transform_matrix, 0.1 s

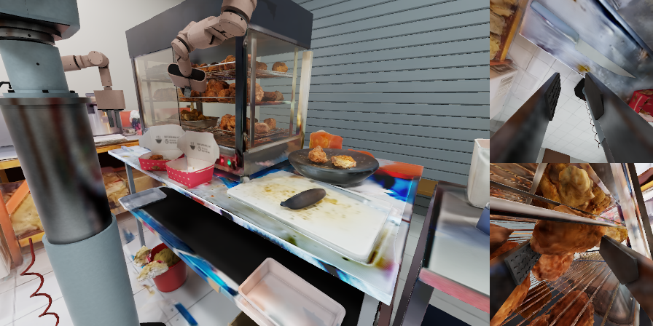R 546 167 341, 59 69 -43, -67 71 22, 76. L 314 584 175, 1 0 -100, 57 -82 1, 32. Camera -74 -723 335, 71 63 -31, 67 -75 0
right matrix: -0.457 -0.667 0.589 0.546 -0.153 0.711 0.686 0.167 -0.876 0.223 -0.427 0.341; gripper: 0.076
left matrix: 0.823 0.568 0.008 0.314 0.568 -0.823 -0.002 0.584 0.006 0.006 -1.000 0.175; gripper: 0.032

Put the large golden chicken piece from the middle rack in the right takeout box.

right matrix: -0.461 -0.654 0.600 0.546 -0.162 0.727 0.667 0.166 -0.873 0.210 -0.441 0.340; gripper: 0.067
left matrix: 0.823 0.569 0.008 0.314 0.569 -0.823 -0.002 0.584 0.005 0.006 -1.000 0.175; gripper: 0.031
